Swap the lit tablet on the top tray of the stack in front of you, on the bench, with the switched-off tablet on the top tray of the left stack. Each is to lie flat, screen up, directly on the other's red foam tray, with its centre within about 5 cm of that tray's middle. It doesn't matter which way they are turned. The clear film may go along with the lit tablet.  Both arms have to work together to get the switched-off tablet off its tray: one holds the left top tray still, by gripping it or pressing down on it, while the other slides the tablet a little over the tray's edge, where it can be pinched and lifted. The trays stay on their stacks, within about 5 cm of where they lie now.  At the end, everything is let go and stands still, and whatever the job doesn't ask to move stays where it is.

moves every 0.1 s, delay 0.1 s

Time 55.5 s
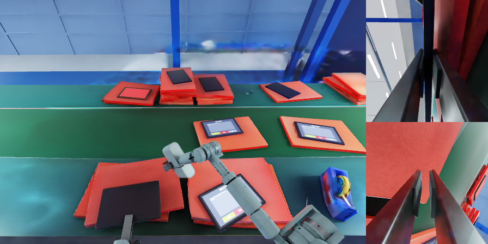C540 R479675381455576547447435554010e573636280 L444679323495501600501600500009e380648199 E500540

R520480476505503504510 L470478509500506501491
R521480475504503504510 L470477509500506501491
R520479474504503504509 L470477509501507501491
R521479475505503504507 L470477509501507500491
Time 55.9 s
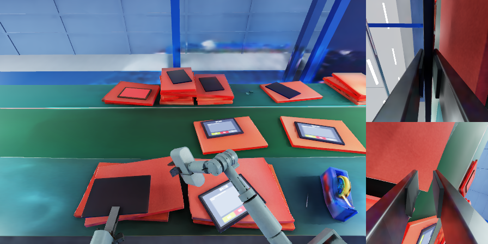C540 R486667371452570553453429552022e581644270 L432671327503501600500600499009e363642200 E500540

R520478475505503504509 L470478509500507500491
R521480475505503504507 L470477510500506501491
R517482479504502504506 L474480508500505501491
R516486481503502503505 L478483507501505501491e463472517
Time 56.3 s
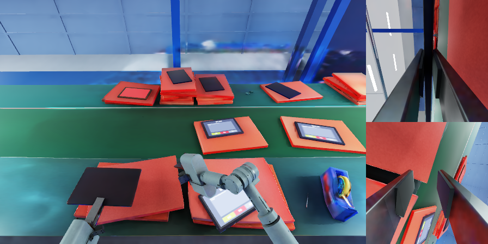C540 R495658361451563560460422549035e589649259 L420662331513501599500600499009e344632205 E500540

R511489488503502502500 L485488505501504501491e473479515
R506493492 L491493503
R503496496 L496496501
hold
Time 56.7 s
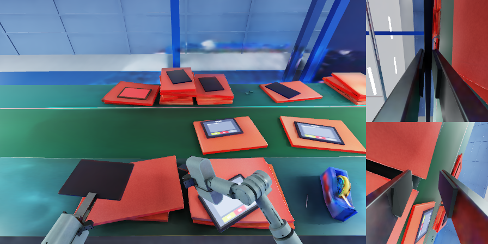C540 R499654356450560563463420547038e593651253 L413658333517500599500600500009e335624209 E500540

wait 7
R501501499
R501502498501501501500
R503503495
R504504492502501501500
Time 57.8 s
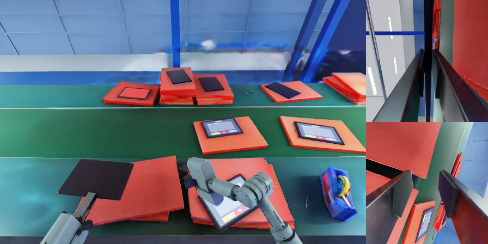C540 R500654355451559564464419547038e593652251 L414658333517500599500600500009e334624209 E500540

R505505491503501502500
R506508489502501502500
R507507489502502501500
R507507488502502501500
